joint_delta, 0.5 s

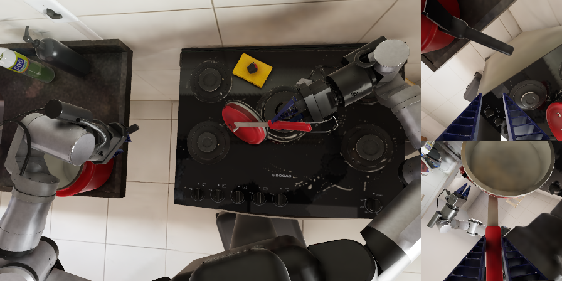R joints -49 -75 44 -68 -166 94 -52, 344 -198 210, -11 98 -19, -74 -21 -64, 25. L joints -114 69 -90 -82 112 91 19, 429 236 192, 5 4 -100, 55 -84 -1, 36. Camera 280 -100 896, 11 12 -99, -31 -94 -15

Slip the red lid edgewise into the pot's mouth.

R544508463501487486520475 L498471508511522482435501
